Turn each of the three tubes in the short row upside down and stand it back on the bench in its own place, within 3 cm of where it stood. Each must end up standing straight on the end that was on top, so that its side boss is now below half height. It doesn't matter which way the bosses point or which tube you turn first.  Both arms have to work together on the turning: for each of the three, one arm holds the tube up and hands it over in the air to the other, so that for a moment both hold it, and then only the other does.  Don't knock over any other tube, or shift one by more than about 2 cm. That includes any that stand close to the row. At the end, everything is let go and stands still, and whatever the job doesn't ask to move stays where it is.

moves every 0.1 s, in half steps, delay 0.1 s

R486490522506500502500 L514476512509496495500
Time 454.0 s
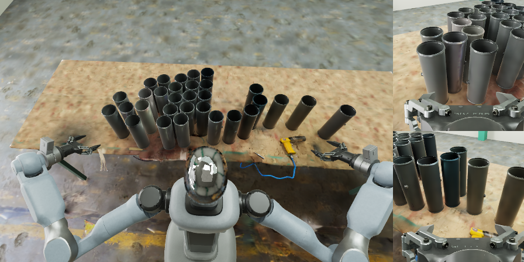C558 R646732374463558572589500545103e630723251 L367734384543560568585497448104e378722259

R474480546513500505500 L530454528518494492500
R465480553515498506500 L538448529521494491500e511502483
R466482551513500505500e503478503 L542450530519494491500e513492479
R465482553511500505500e503466503 L540456528516494492500
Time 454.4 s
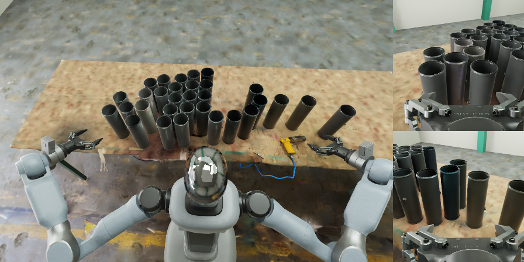C558 R641727384461548579589499545103e631724253 L373723390543546578588499452104e379724257

R468490550507500505500 L545454527517496490500
R467490553507500505500 L549460529514496493500e506496490
R464490554507500503500 L556466532510498496500e505480489
R463488552507500503500e510480517 L558472533510498498500
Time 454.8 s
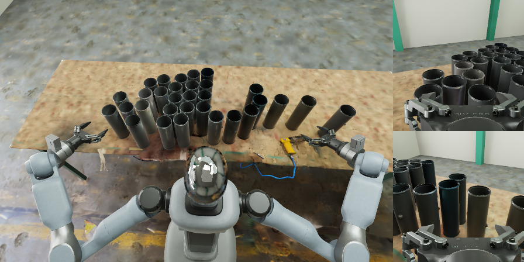C558 R634724395461543581590499544103e633721255 L383714397542535584590498455104e380724256

R465490553506500502500e510472517 L560480532505500498500
R467498553504500502500 L568490530e495472507
R463496554504500502500 L569490533502504501500e496458505
R464496554504502502500 L568496530
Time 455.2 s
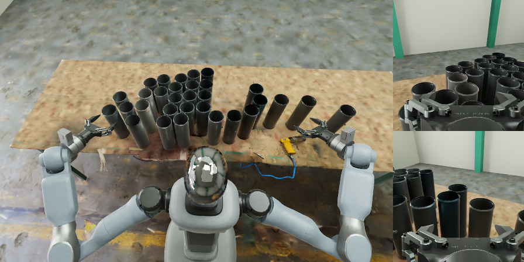C558 R628722407461539583590499543103e636718260 L395710404542531585590498456104e379721257

R463494554e515484532 L571494527500506500500
R463496554502500501500e515480532 L572494525500508500500e490468518
R464500554500502500500 L570494525e491462516
R464500554 L570500525499504502500
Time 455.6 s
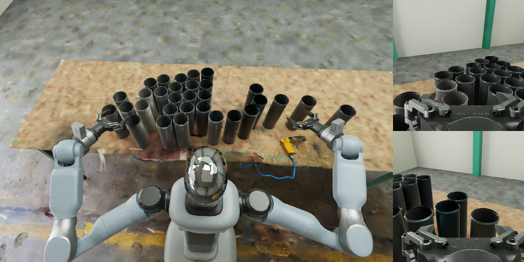C558 R621721419462537585591499541103e639717268 L408708410545531584589498454104e377717261

R463498552502502501500 L573498522499508502500
R467498553 L571498521500508500500
R463502554 L571496521500508500500
R464500554500502500500 L571498521499508502500
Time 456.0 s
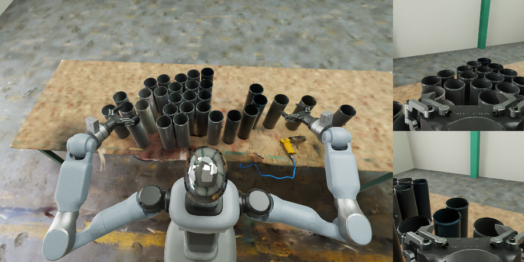C558 R614721430463536586592499540103e642717277 L423707415549531582586498449104e373716268

R469502554498504499500 L571496521500508500500
R467502553494504498500 L572498519500508500500
R466500555494502498500 L571498517500508500500
R470500552491504496500 L573498517500508500500
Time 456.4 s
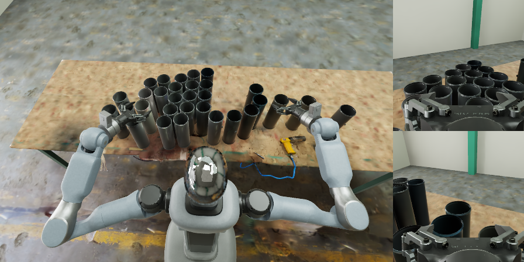C558 R607722441466539585593499538103e644717289 L437706419553531579584499445104e369717279

R475508550491504496500 L573498517500508500500e482518568
R483500530 L544500508e490516546
R499500508493502497500 L513498499
R499504519485506494500e493420521 L525498508500502500500
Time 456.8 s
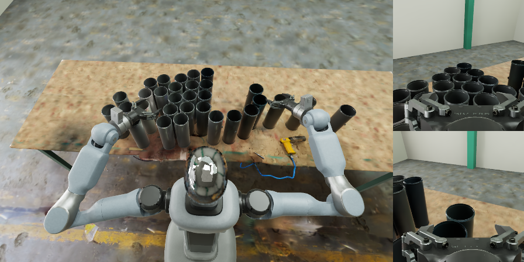C558 R603724448468544584593499536103e645716299 L446706421556531577581499442104e367719289

R492498520486504496500e495418522 L527500509
R492498529480506490500e485380535 L546498508500506500500
R504498536478510486500e473348543 L557496515500506500500
R509498541474512485500e460332548 L574498515500510500500
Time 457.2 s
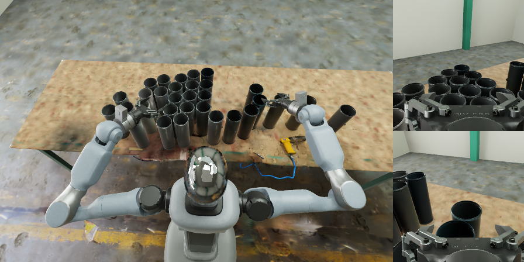C558 R596727452467552579593502538103e642704305 L455706424558531576580498440104e366719297

R518500540475514483500e448338552 L572498515500510500500
R513496536482510486500 L570498514500510500500
R497514529482506492500 L561496515500508500500
R498512521487504495500e456430534 L537496511
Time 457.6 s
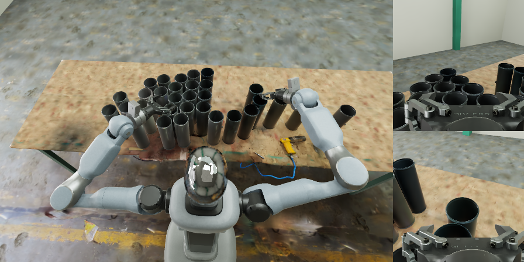C558 R596728460477567570595500531103e633678316 L470705427563531572575499434104e366719312

R500510515489502495500e458442528 L531496509501504498500
R503508514491502496500 L531496509503504499500
R498504516491502496500 L531498509501504498500
R497508512491502496500e459456526 L525500508500504500500
